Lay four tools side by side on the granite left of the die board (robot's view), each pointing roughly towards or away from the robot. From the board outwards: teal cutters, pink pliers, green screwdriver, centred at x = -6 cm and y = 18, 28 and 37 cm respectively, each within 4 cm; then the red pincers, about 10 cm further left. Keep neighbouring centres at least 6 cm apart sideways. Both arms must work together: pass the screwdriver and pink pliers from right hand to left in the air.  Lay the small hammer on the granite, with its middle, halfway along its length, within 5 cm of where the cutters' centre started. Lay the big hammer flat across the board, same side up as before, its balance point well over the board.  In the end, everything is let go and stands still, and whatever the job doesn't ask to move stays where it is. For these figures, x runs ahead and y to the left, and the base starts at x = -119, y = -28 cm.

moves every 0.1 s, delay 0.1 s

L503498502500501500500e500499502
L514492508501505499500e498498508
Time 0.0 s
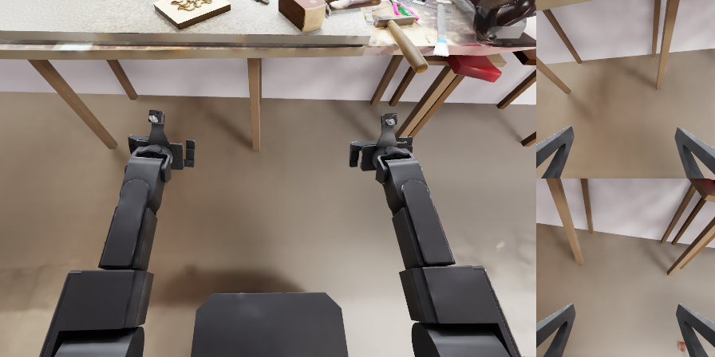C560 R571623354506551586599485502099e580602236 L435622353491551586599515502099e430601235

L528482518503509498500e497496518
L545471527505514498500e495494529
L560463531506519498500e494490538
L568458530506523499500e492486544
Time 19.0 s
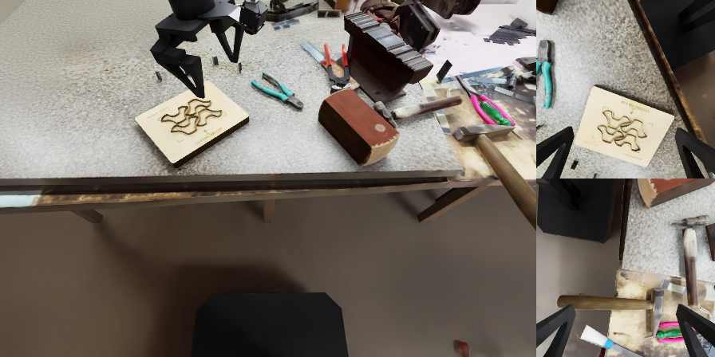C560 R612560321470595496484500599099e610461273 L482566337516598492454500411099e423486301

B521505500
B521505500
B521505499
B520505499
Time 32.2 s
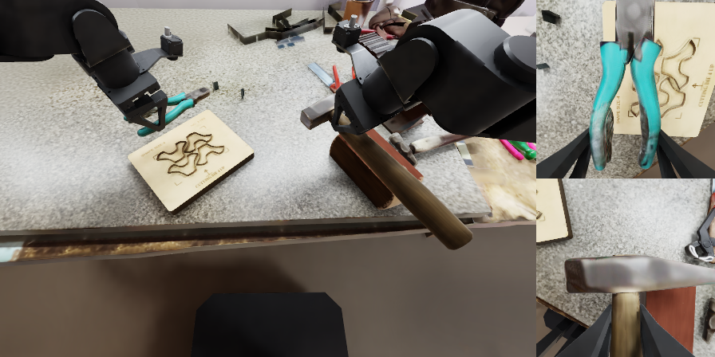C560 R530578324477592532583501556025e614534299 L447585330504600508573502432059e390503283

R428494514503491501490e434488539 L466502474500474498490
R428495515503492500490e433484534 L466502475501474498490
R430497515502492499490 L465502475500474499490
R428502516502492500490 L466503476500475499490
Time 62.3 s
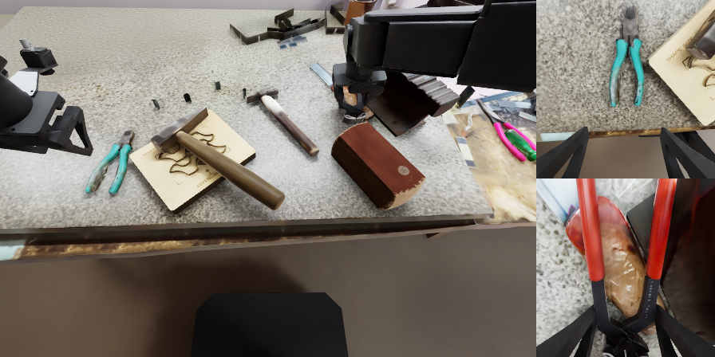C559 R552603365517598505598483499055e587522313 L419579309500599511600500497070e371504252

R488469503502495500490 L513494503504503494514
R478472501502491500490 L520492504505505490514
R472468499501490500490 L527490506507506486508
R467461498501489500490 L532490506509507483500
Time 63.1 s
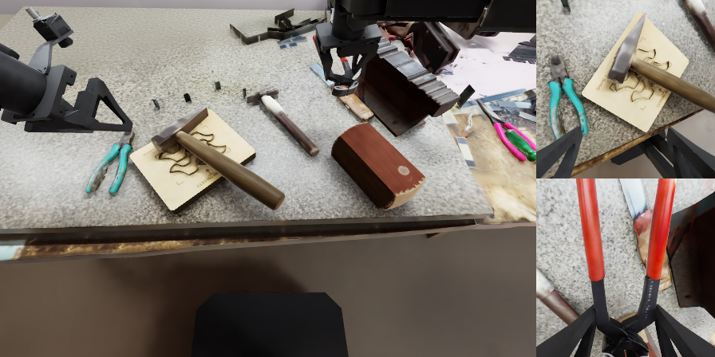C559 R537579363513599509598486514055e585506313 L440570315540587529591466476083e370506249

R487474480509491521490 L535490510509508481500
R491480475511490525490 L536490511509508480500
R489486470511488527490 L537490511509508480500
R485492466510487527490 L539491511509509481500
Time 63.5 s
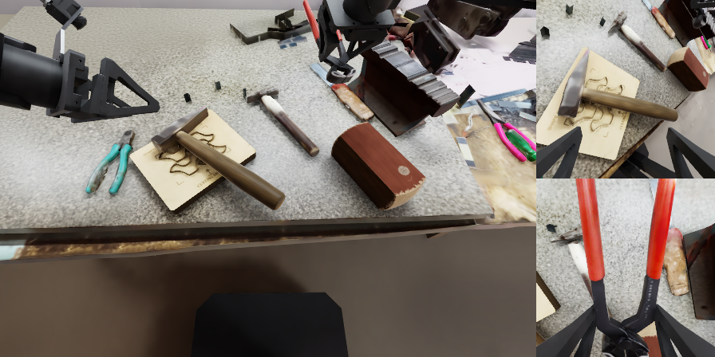C559 R530569358483595525596510526054e599507306 L454564319566566535575448459083e370509251

R484491466510487527490 L539491510508509481500
R486487469511487528490 L539491511508509481500
R488487470512488528490 L539491512508509480500
R489487471512489527490 L539491512509508480500
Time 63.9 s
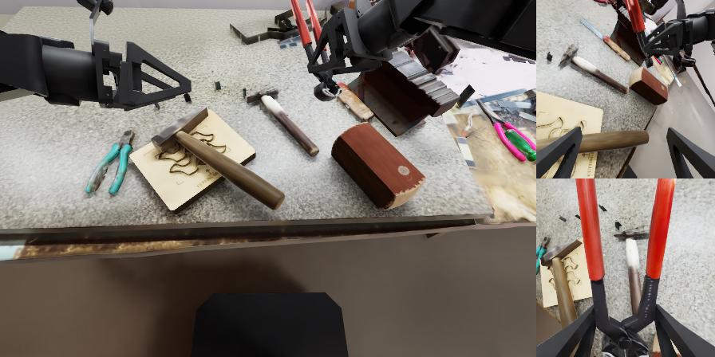C559 R522566346443576530578540548054e616521296 L470558323586539533551437441083e373514260

R489488470511489526490 L538492513509508481500
R489488471511489526490 L539491512509509481500
R490489473511489526490 L538491513509508482500
R491490474511490526490 L536492512508508482500
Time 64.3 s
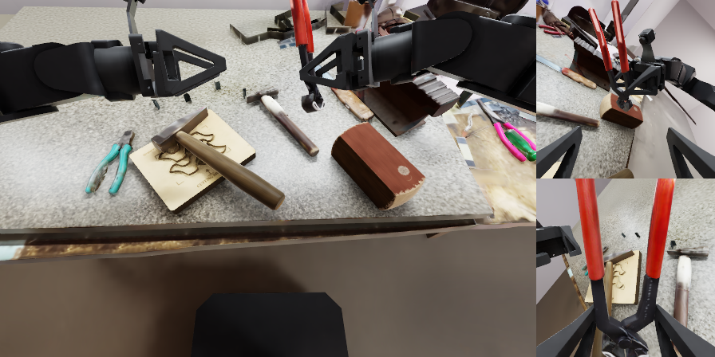C559 R514561334413542526547556568054e624533286 L485551327597508525524437426083e380522274

R493493480509492523490 L530494511507506485500
R497495486507494519490 L525497511505504488500
R499497494505496513490 L516498507503503492500
R499495497504498509490 L511500505501502495500
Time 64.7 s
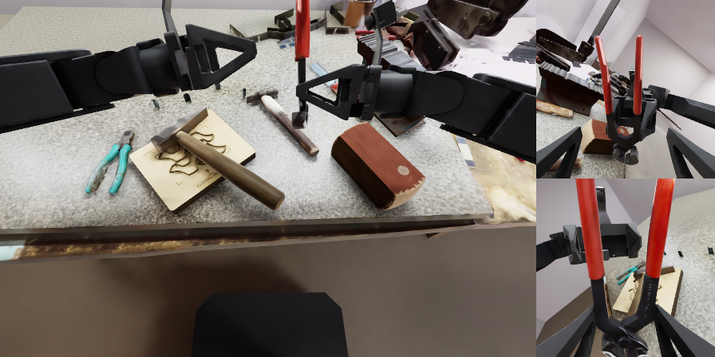C559 R511559324402511516519558579054e625543282 L495547331598487516505442419083e388530284

R498494500502499505490 L506501502
R498495500 L505503500
R499495500 L504503498
R499495500 L504503498
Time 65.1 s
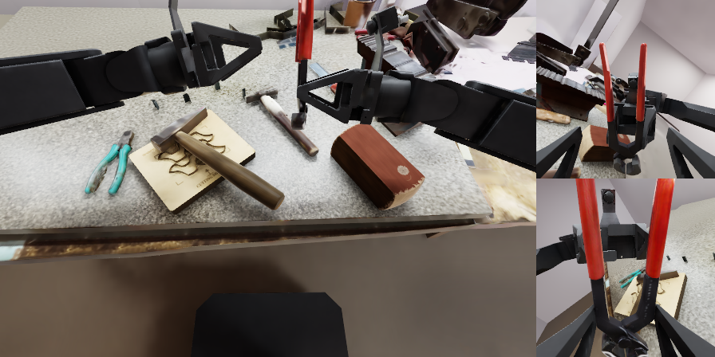C559 R511559324401506515516557581054e625545281 L497547332598484515503443418083e390531286

R499495500 L504502499
R499495500 L504503499
R499496500 L503502499
R500497499
hold
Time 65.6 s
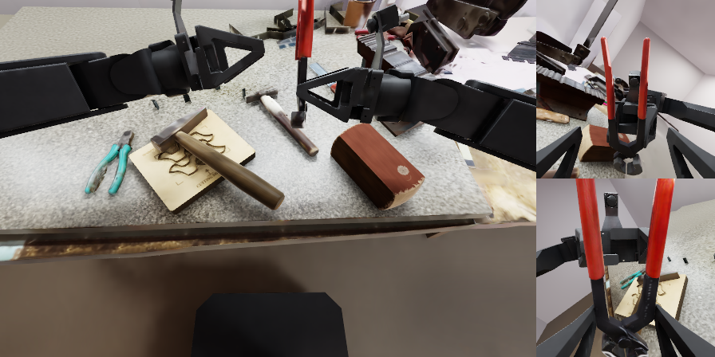C559 R510558324401505515515556581054e625545281 L497548332598484515503443418083e391532286

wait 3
L506498500
L511497501
L523494501
L531490502
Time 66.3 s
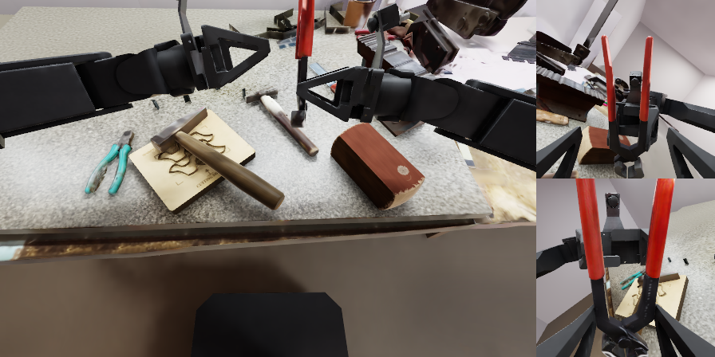C559 R510558324401505515515557581054e625545281 L500548333597484515503442418083e393533288

L531488500
L526487500
L517487500
L513488500
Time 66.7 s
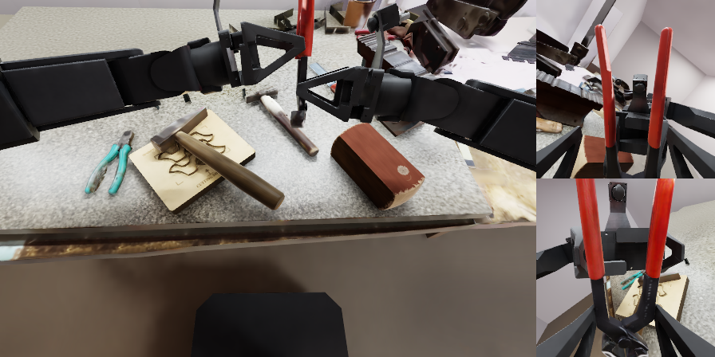C559 R510558324401505515515556581054e625545281 L511547334598484515503442419083e399534293

L507490500
L503491500
L500492500501500500493
L500492500501500500493
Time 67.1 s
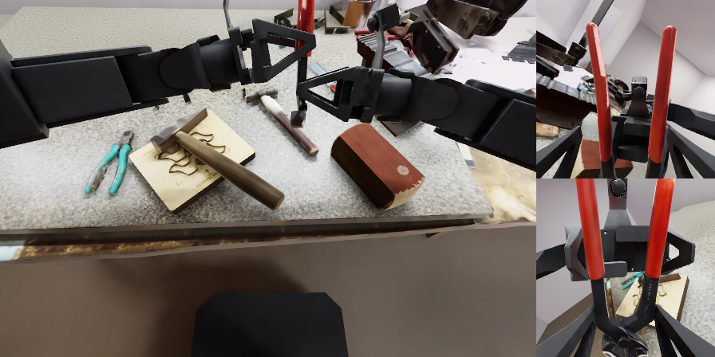C559 R510558324401505515515556581054e625545281 L513547334598484515503442419082e401534295

L500491500501500500486
L500491499501501500486
L500494499501501500486
L499498500500500500486
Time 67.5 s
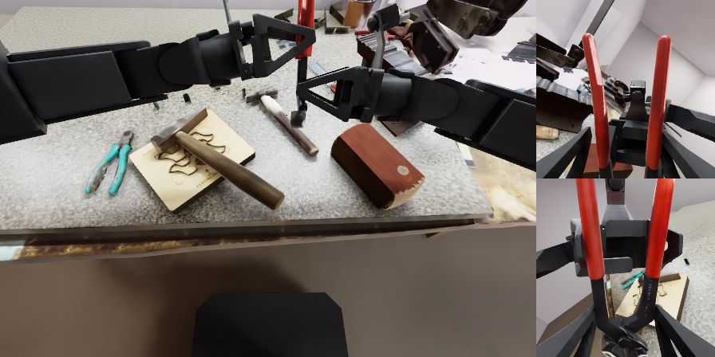C559 R510558324401504515515557581054e625545281 L513545334598484515503443418062e401534295

L499500501500499500486
L499500501500499500486
L500501500500500500493
L500501500500500500493
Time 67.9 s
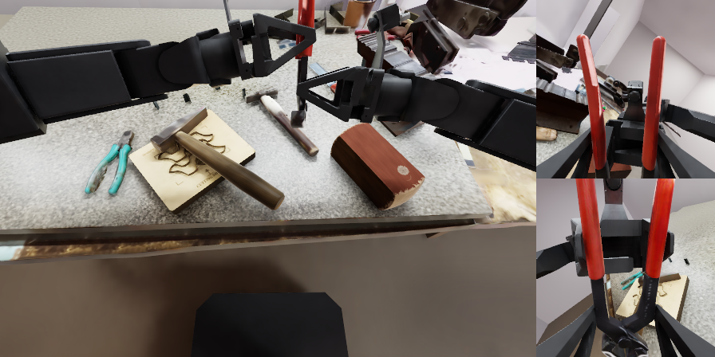C559 R510558324401504515515557581054e625545281 L514544333598483514502443418057e401533295

L499501501500500500493
hold
R500500500500500500526
R500500500500500500526
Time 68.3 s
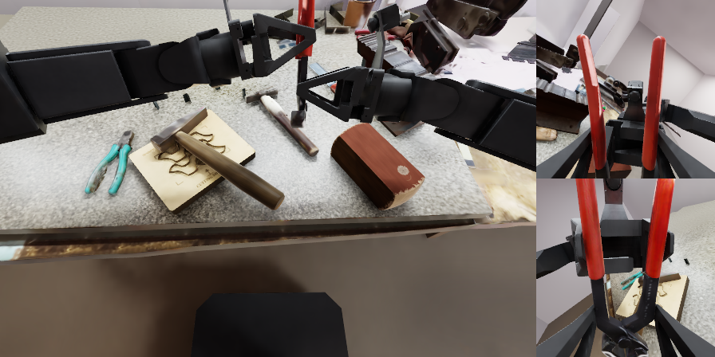C559 R510557324401504515515557581057e625545281 L514545333598484514502443418057e401533295

R500501501500500499520
R500503502
R500503502
R501502502
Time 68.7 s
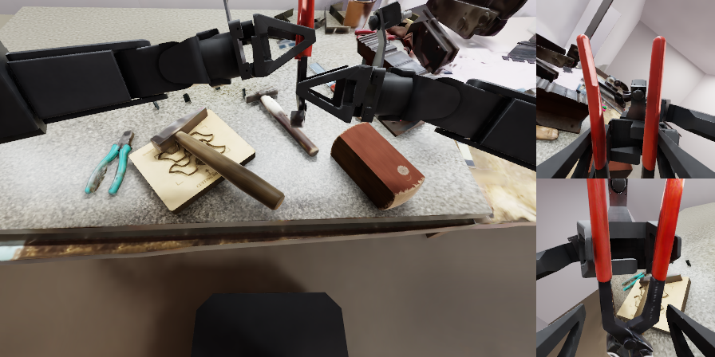C559 R510557324401504515514556581079e625544281 L514545334598484514503443418057e400533295

R501501502
R507501500 L494501499
R513500498 L487502498
R530501498499502498500 L470506498498498504490
R546502499498503496500 L454511499496496507490
R560505504495506490500 L439512497494493511490
